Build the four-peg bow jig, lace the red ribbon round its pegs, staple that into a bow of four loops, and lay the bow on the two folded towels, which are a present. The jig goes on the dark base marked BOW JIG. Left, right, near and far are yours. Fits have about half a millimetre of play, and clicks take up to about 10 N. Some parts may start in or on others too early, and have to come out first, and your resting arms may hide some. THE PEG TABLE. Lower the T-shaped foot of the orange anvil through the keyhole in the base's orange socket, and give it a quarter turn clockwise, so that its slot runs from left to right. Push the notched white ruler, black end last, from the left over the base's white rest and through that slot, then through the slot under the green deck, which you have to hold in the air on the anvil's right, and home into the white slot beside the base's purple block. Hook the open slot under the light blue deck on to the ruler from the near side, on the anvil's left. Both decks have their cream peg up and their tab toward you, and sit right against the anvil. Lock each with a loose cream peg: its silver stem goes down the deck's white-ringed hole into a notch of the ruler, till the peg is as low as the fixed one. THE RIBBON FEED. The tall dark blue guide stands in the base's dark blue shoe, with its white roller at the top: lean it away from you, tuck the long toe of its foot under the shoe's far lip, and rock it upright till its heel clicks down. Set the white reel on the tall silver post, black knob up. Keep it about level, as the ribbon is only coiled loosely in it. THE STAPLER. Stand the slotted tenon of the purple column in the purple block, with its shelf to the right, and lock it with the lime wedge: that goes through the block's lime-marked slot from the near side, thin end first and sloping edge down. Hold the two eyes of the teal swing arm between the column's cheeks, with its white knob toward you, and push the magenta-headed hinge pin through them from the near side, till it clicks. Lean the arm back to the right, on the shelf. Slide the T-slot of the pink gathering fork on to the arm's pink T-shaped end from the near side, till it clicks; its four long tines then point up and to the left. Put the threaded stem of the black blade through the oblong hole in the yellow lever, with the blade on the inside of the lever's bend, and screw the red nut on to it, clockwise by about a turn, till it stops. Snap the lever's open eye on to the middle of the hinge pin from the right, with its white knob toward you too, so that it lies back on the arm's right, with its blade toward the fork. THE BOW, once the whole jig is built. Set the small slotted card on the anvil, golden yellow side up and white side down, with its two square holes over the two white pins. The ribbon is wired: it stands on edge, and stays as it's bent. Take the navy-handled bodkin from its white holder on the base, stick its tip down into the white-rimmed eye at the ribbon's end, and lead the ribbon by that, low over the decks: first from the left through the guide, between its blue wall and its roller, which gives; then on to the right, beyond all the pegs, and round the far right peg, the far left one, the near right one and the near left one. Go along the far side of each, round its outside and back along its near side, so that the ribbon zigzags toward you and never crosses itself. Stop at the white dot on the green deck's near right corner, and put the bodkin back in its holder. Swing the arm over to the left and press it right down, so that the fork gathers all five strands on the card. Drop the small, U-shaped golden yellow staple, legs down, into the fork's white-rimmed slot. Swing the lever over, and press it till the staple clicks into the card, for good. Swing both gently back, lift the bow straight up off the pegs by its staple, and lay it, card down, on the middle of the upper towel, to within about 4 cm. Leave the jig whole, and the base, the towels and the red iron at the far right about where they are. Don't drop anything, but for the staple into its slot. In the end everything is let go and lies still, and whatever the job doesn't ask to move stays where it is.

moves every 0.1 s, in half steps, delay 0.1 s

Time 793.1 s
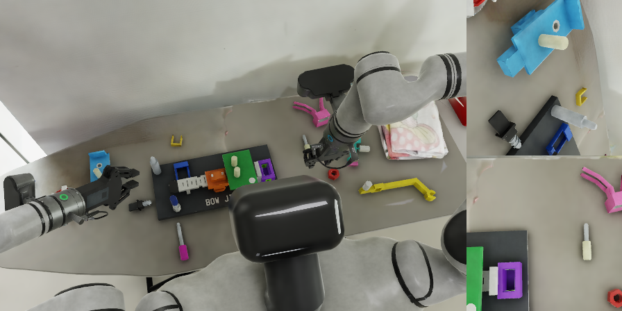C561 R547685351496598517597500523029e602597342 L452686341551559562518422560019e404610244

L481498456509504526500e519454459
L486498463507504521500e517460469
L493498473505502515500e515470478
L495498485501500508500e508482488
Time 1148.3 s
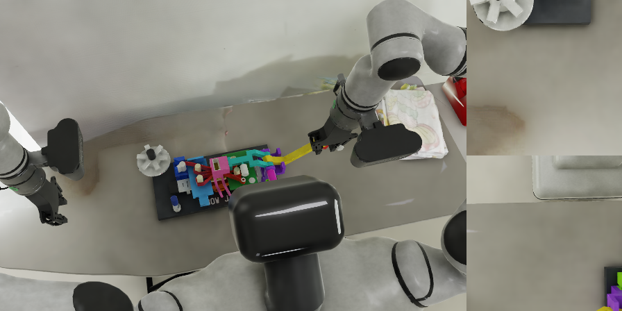C561 R547671351497599513403500477023e602596342 L418686323500600500522500402032e408584275

R525508517492502497500
R525508517492502497500
R525508517492502497500
R517506510495500498500
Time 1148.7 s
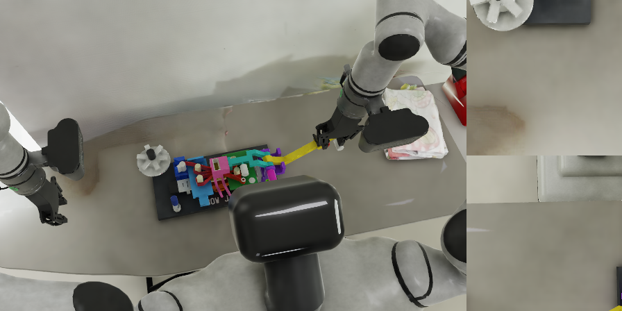C561 R552672356498600507403500477027e604598341 L418686323500600500522500402032e408584275

R514508507495500498500
R515512509495500498500
R516514511495502498500
R515512509495502498500
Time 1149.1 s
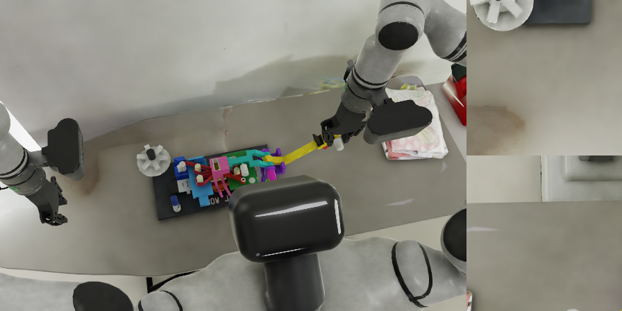C561 R555674358499600503403500477027e605600341 L418686323500600500522500402032e408584275

R514512507495500498500
R514510507
R508512503
R504514500
